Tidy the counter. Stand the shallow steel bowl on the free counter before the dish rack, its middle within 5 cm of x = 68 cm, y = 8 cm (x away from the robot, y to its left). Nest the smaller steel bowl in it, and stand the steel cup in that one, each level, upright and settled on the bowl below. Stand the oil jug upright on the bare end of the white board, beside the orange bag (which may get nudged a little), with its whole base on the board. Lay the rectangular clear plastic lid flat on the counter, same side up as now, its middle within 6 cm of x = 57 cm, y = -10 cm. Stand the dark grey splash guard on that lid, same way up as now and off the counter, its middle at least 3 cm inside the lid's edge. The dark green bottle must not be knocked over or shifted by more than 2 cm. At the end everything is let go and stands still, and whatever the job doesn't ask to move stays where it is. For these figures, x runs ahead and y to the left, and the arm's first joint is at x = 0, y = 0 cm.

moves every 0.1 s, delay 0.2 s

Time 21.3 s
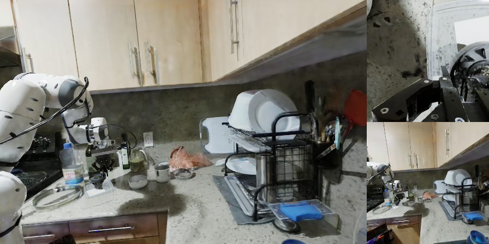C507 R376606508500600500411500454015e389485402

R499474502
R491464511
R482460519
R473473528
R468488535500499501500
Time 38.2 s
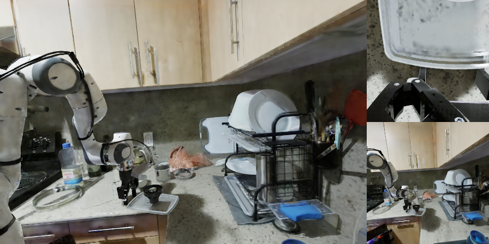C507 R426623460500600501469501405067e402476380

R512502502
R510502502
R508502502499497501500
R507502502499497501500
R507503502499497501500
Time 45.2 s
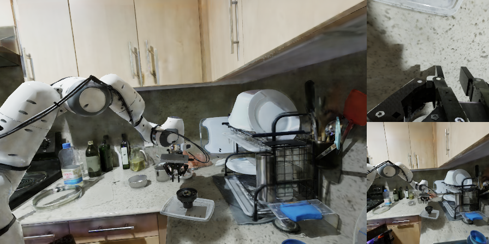C507 R484609481493599513403490521028e422492388

R512501531502529504500
R512501530502528504500
R513501530502528504500
R513501530501528504500
R513501530501529505500
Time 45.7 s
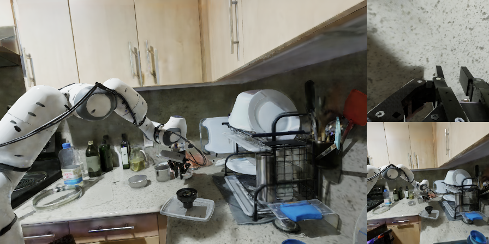C507 R488608490495598517416486553028e423497393

R512501531501529505500
R512502531502529504500
R512502530502527504500
R509503524501520503500
R508502522501517503500
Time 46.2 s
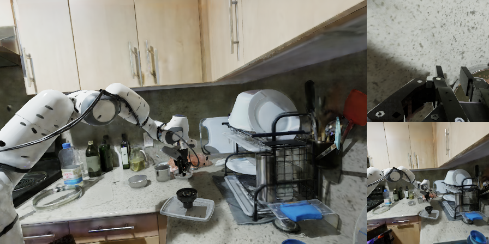C507 R493607498497598520440483578028e423502398

R507502520501516502500
R507501519501515502500
R506501518501514502500
R504502515501510502500
R504502514501510502500
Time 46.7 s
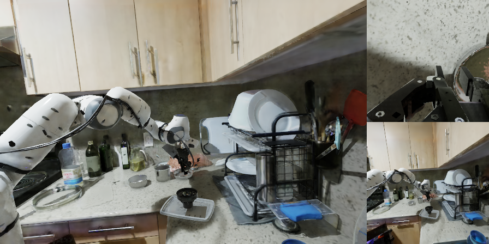C507 R495607503499598521456481588028e424506401

R504502514501510502500
R504502514501510502500
R502502513501507501500
R501502511501505501500
R500502509501503501500
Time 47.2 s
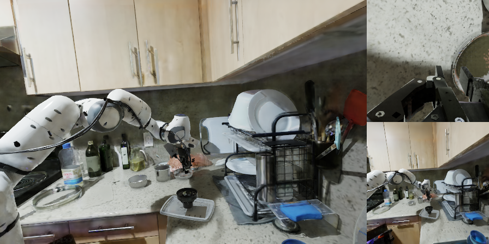C507 R497607505500598521466480592028e424508403

R499502507
R499502507
R499502506
R499502506
R499502504
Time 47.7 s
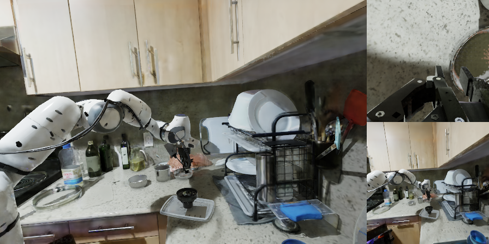C507 R497607506500598522468479592028e423509404

R500501502
hold
hold
hold
hold
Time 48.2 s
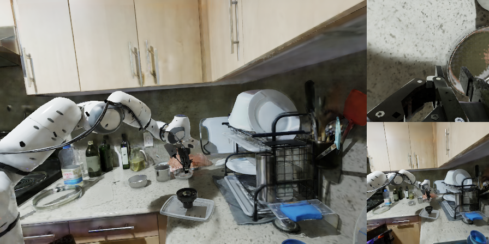C507 R497608508500598522468479593028e423510405

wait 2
R500507504
R500515508
R501523513
R501528517
R502526516
R503521513
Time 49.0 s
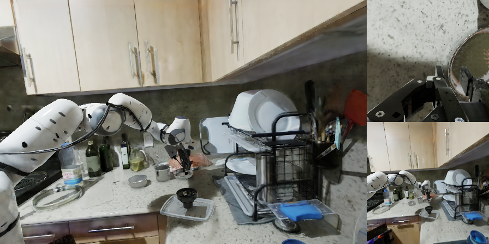C507 R497612509499598522469479593028e424513407

R504515510
R505511508
R505507507
R504504505
R504502504500500498472
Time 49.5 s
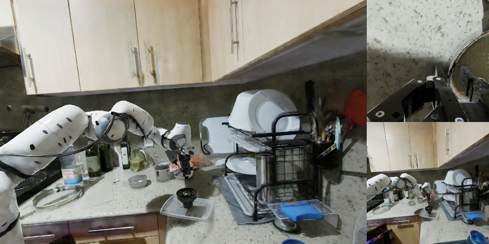C507 R496619512498598522469479593028e425519409

R503500504500500498472
R503500503500500498475
R503500502500500498485
R503501501500500498494
R503501501
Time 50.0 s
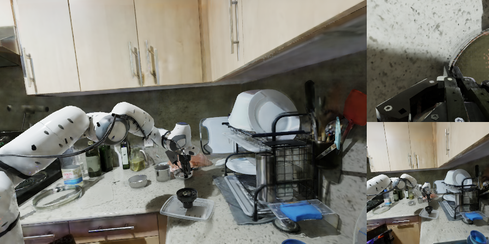C507 R497619513499598522469479593003e425520410

R503501501
R503501500
R502501500
hold
hold
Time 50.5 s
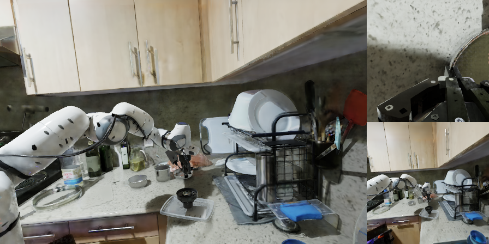C507 R497619513500598522468479593003e425520410

hold
R501498495
R502495491
R504488482
R505481473
R502475461
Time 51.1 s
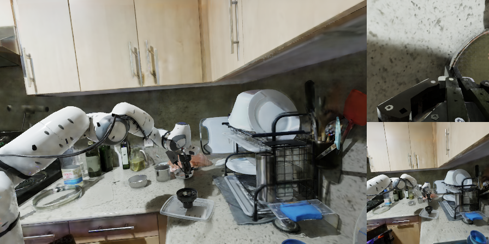C507 R499619512501598522469479593003e425519409

R497470451
R491473456500498502497
R481477453500497502497
R472483452500497503497
R466487448501497503497
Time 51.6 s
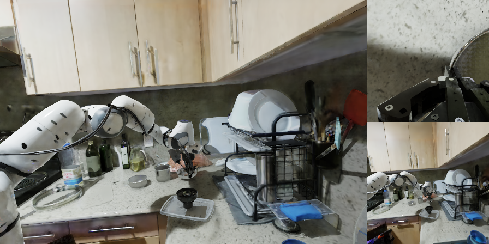C507 R503613501503598521471481594003e425511404

R468488458501497503497
R466488457502497503497
R465488456502497503497
R465489455502497503497
R468489460502497503497
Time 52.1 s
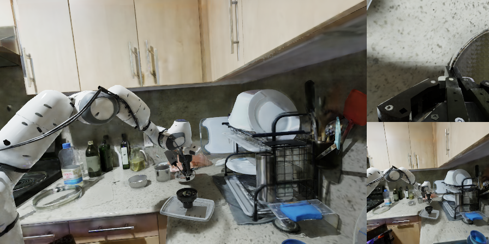C507 R498613488503598520470481594003e422500397

R471494466502497502497
R474499473502497502497
R476503478502498502497
R479502482502498502497
R482502487503498502497
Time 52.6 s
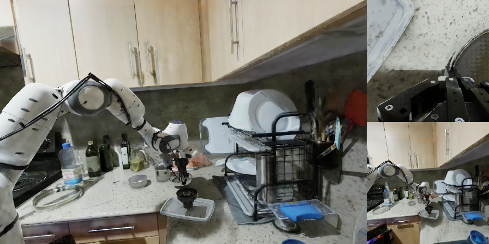C507 R493614478502598520470482594003e419493392

R484500490503498502497
R486500492503497502497
R487500494502497502497
R488501495502498502497
R489501496502498502497
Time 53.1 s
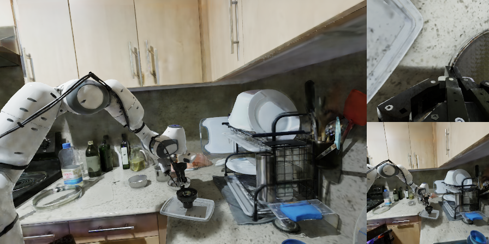C507 R491618476502598520470482594003e419492392

R490500497503498502497
R490499497503498502497
R490499497502498502497
R490499497502498502497
R490499497502498502497
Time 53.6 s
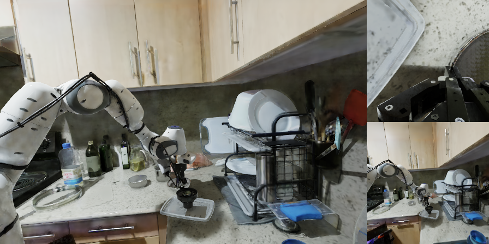C507 R491619475502598520470482594003e419492392

R490499497502498502497
R491498497502498502497
R493498496
R494497496
R497497497
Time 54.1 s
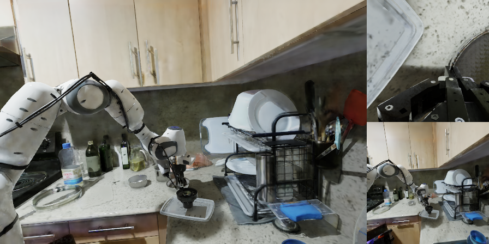C507 R489619475500598522469479593003e419492391

R498497499
R500497500
R501497501
R502497502
R502498501
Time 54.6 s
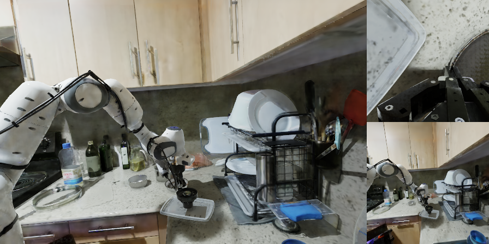C507 R488619474500598522468479593003e419491390

hold
hold
hold
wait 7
R501501501500500500523
R501501501500500500523
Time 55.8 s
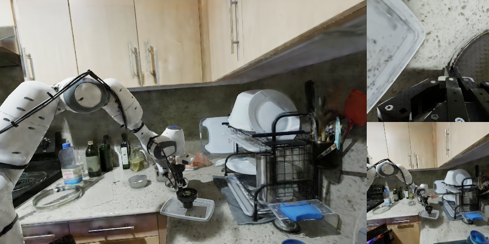C507 R488618474500598522468479593003e419491390

R501501501500500500521
R501501501500500500512
hold
hold
hold
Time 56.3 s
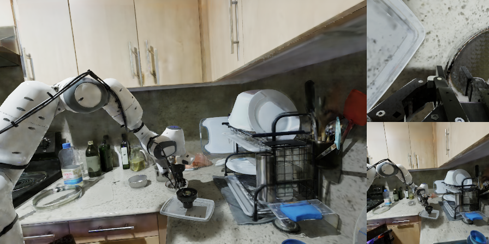C507 R488618474500597522468479593026e418490390

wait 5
R500488498
R500475495
R486464496498500500500
R471457497497500501500
R456465501496500501500
R446476502495500501500
R441487502494501501500
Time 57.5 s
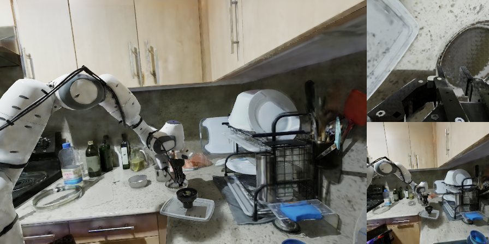C507 R486609477500597523468478592026e415488389

R452494497494501500500
R454495496494501500500
R455495496493501500500
R452494497493501499500
R458494496494501499500
